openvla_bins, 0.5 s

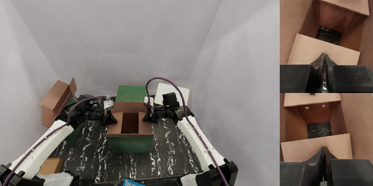R 24 152 667, -89 20 41, 15 -71 68, 0. L -140 163 662, 85 19 49, 29 61 -74, 0. Camera 867, 1 -71 -71

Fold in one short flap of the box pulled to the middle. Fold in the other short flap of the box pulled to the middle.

128 128 128 128 128 128 0 128 128 128 128 128 128 0
